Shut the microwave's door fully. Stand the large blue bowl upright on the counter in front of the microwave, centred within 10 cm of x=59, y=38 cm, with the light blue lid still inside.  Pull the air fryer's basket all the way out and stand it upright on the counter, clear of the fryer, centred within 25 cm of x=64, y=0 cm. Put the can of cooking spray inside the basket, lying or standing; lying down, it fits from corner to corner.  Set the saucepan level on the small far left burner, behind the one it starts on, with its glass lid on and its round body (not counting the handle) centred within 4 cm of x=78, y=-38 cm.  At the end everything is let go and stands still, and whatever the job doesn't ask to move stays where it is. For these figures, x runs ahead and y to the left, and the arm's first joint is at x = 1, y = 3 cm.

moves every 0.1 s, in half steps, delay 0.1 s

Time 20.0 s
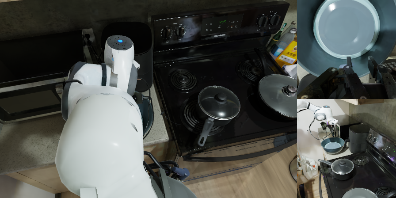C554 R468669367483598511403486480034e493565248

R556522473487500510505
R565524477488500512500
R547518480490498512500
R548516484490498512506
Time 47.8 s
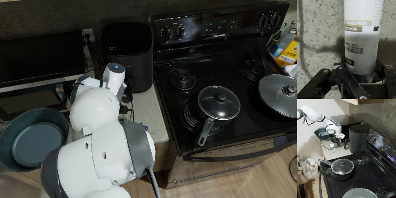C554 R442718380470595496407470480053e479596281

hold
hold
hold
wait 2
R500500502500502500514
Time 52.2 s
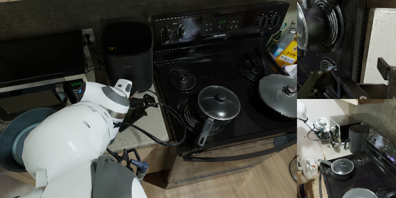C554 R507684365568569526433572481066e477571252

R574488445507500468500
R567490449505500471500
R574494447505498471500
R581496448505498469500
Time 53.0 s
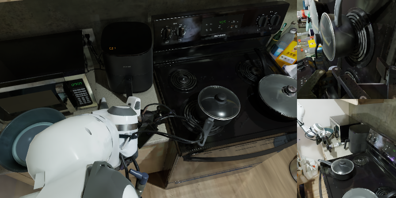C554 R528683357584543534459590487060e475571251

R572504456502496477500
R568504457502496477494
R563502461503494479494
R563502461501494480495
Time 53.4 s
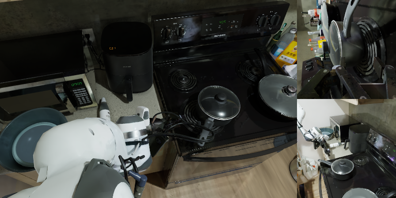C554 R539685352587532537470595487052e472573253

R559502462501496482500
R549500468501498484500
R542498471500498486500
R536496474500498488500
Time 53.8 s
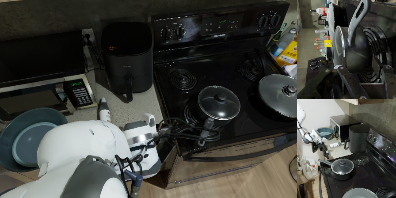C554 R547686349588525540479597488050e470576255

R535496476500498490500
R533496476501500492500
R533496476501500492500
R531496477499500492500
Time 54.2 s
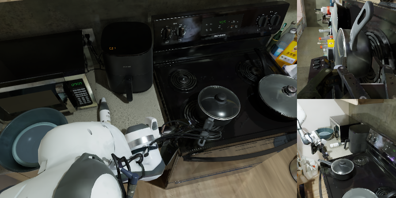C554 R550687348589520542483598488050e468578256

R531496477499500494500
R525494478
R521494478
R515492481
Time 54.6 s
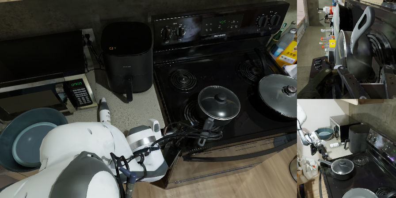C554 R552687348589518542486598488050e467579257

R513492482
R513492482
R513492482
R512494484
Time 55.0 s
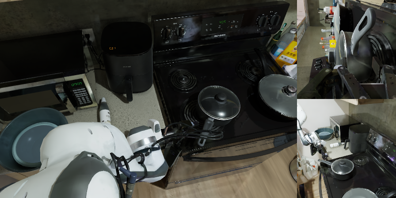C554 R553687347589518542486598488050e467579257

R504496487
R499496492
R497496496
R496496499
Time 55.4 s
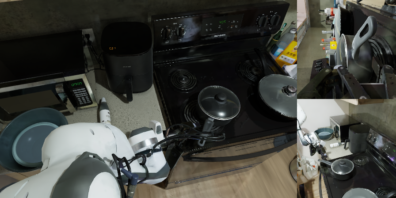C554 R555687345589517542487598488050e467579257

hold
hold
hold
hold
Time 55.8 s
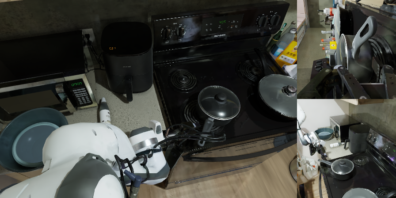C554 R554686345589518542485598488050e469577256

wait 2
R515504508
R531506515
R553510524500498498495
R566516530500498500495
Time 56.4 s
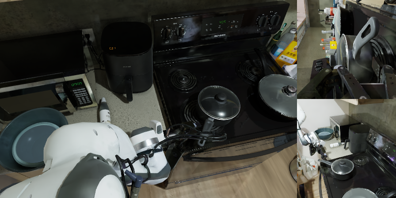C554 R556686345589518542486598488049e469577257

R555520529
R552522532
R542524534
R538524532
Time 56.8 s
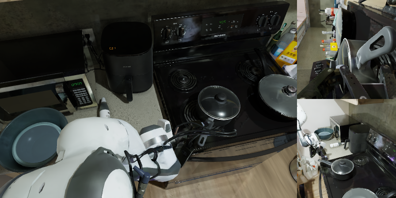C554 R564686347589517542487598487044e471579260

R533526531
R523526527
R518526525
R516526524
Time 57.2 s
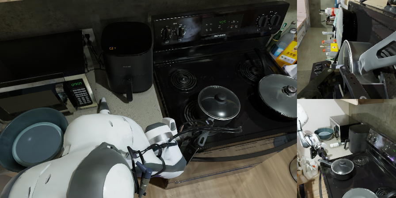C554 R568686349589517542488598487044e471581263

R518528523
R520528523
R522528523
R516528522
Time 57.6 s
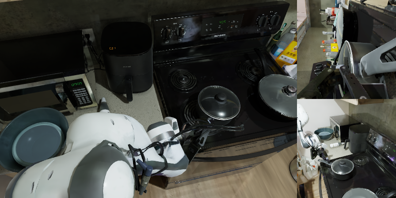C554 R571686350589517542488598487044e471582265

R511528520
R507526519
R505524519
R505524517
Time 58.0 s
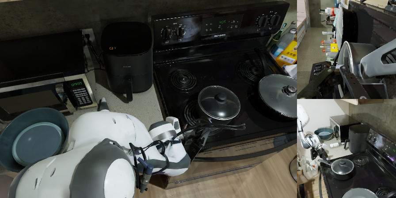C554 R572687350589517542488598487044e472583266

R505524517
R504522513
R504516510500500502460
R501510506500500500460
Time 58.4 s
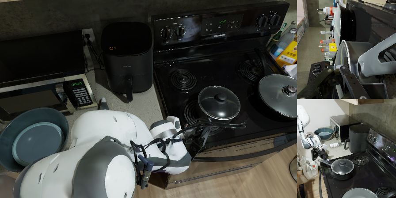C554 R573689352589518542486598488043e472585268

R498504502500500500460
R498500500500500500469
R498498498500500500479
R500492498502502500483
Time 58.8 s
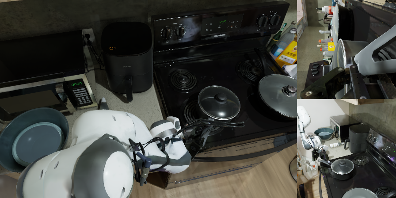C554 R572691353588518543486598487017e471587269

R500492498502502500483
R500492498502502500483
R500492498
R500492498
R500492498
R500492498
R500492498
R500492498
R500492498
R500492498
R500492500
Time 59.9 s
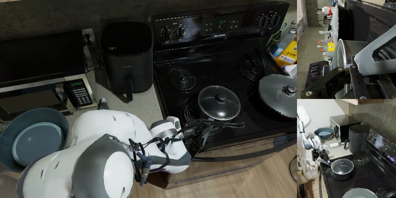C554 R572691353589519542485598488017e471586269

R500492500
R500492500
R500492500
R500492500
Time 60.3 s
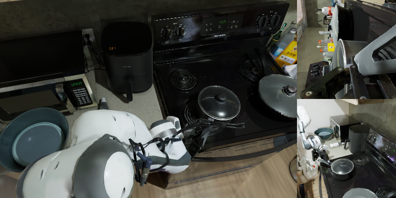C554 R572691353589519542485598488017e471586269

R502492500
R502492500
R502494500
R502494500
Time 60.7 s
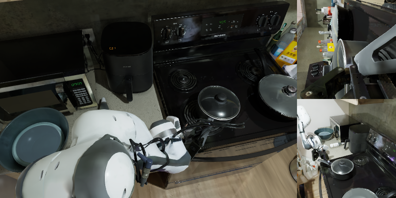C554 R572691352589519542485598487017e471586269

R502494500
R502494502
R500494502
R500496502
R500482502
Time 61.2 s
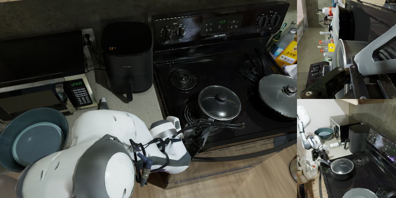C554 R572690352589518542486598488017e471586269

R500466502
R499450504
R499438506500498500490
R487450531500492500490
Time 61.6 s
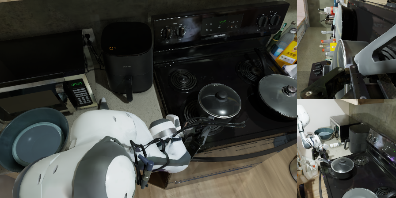C554 R572686353589517542487598488017e472584267

R474466555498486502490
R470482566498482500490
R464490587498478500490
R460500602498476500490
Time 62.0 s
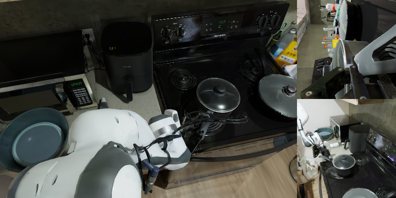C554 R569681358588517545487598488017e474580264

R456506615498474500490
R471512594498478500490
R475516595498478500490
R477520597496478501490
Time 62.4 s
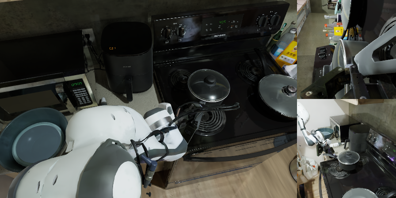C554 R562679369583517553488599488017e474581265

R471524608496476501490
R478524591496480503490
R475526595498478502490
R471528598496476503490
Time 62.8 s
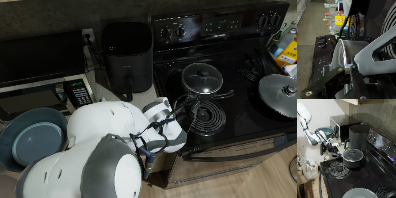C554 R558678379579516559490599486017e474584268

R467530607496474503490
R474530587499480504490
R475536585499480504490
R476542579497482505490
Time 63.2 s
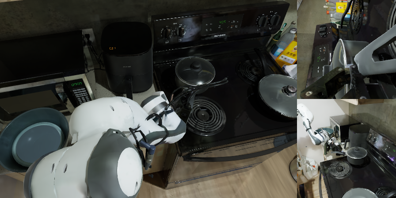C554 R554678390574515566493599485017e474587271

R478546575497482507490
R479546568497484507490
R487552555497486507490
R492558540495488507490
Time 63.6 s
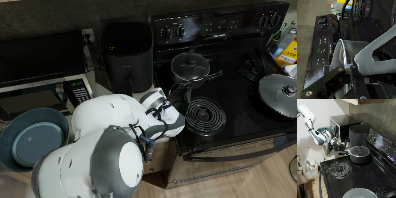C554 R550679397570514570494599486017e474590274

R497562531495490507490
R498560525495492507490
R499560520495494507490
R499558520495494507490
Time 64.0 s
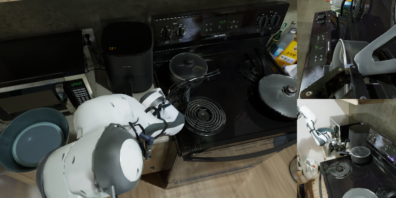C554 R550682400569514571495599485017e474593277

R499558518495494507490
R501554518497494507490
R501548516497494509490
R501544516497494509490
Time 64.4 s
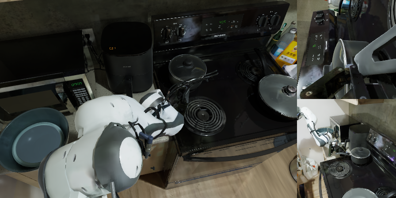C554 R550685400569515571495599485017e474595278

R501540516497494507490
R501538516497494507490
R500538514497496507490
R502536512497496507490
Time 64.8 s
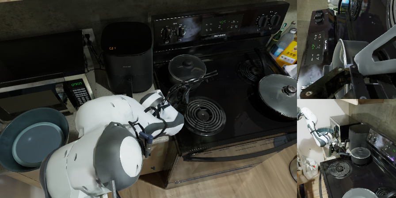C554 R549686401568515572494599485017e474596279

R501526508497498505490
R501514506
hold
hold
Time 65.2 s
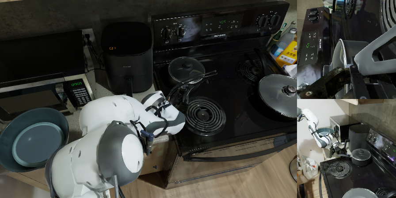C554 R550690402567517573492598484017e474598281

R497498496
R499498494
R501498494
R501498494
R501498494
R501498494
R501498494
R501498494
R501498494500500500533
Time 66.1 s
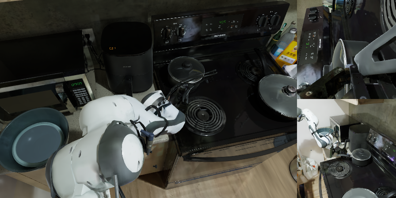C554 R550690403566518573492598483017e474598281

R501498494500500500533
R501498494500500500533
R496510490496500499524
R494518489494498499514
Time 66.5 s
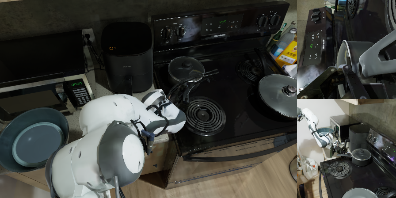C554 R550687403567516573492599486041e475598280

R494524489492498499505
R494526487492500499500
R494524489494500501500
R495520495
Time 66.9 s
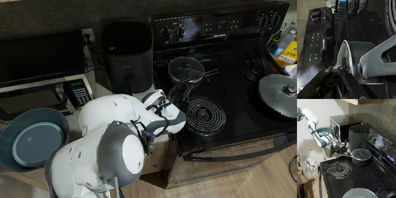C554 R550688402567516573492599485051e474597280

R498514498
R498510502
R501506504
R501506504
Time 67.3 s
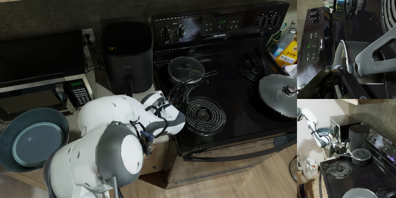C554 R550689401566517573492598484051e474597280

R477502496
R453500487
R429494477498502502500
R414486467499504504500
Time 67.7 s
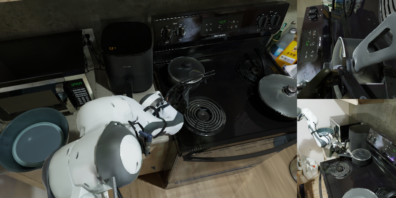C554 R546690401566518573492598483051e473597279

R408478460499506506500
R437476464501508504500
R452468465496514515500
R462464468490522528500
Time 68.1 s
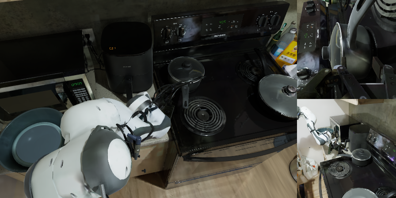C554 R532690399565522573489598481051e469593274

R463460472486526539500
R458456477483526545500
R458458477481526548500
R462462478481526548500
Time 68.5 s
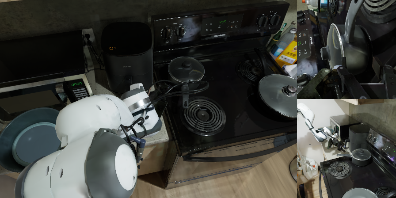C554 R525686397569537563470593478051e473586270

R462466480482526550500
R461470482482524550500
R455472487484522549500
R454474491484522549500
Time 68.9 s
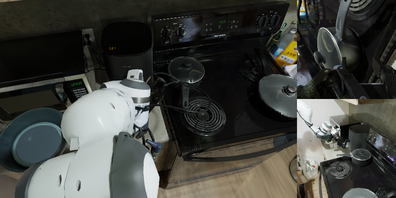C554 R518681395564559550445580475051e480579266

R453476496486522549500
R451478498485520547500
R445484501488518549500
R442488503488518549500
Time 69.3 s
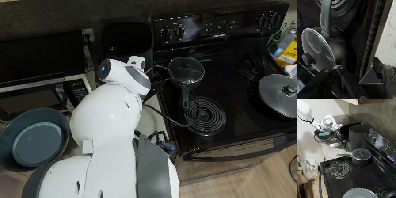C554 R509676395549577541424561476051e487575264

R439492510490516550505
R434496515492514552505
R432500519494510552507
R434506521496508549500
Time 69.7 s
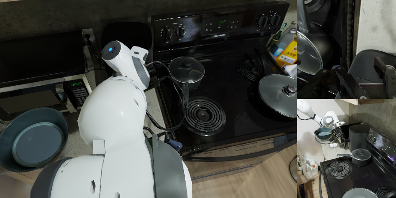C554 R499674398529588537410538480056e490575264

R452508516498506537500
R458510517499506531500
R462514518499506529500
R464516518498506527500
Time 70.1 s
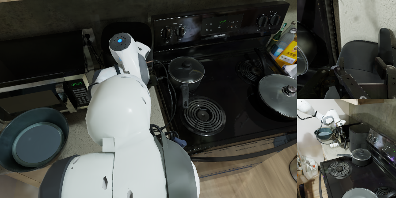C554 R491672400512592537404520482059e493575265

R471518519498504525500
R477520518499504518500
R481522517499504516500
R480522515499504516500
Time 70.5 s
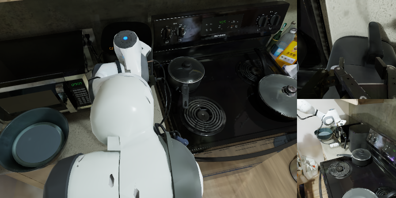C554 R486671402503593537402510483059e494575266

R478522516499504516500
R480520515499504516500
R486520514498504512500
R492522511497502509500
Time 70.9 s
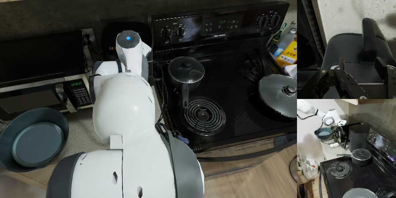C554 R483671403497592538401504483059e495576266

R496522511497502507500
R495522509497502507500
R497522509497502505500
R497522509497504505500
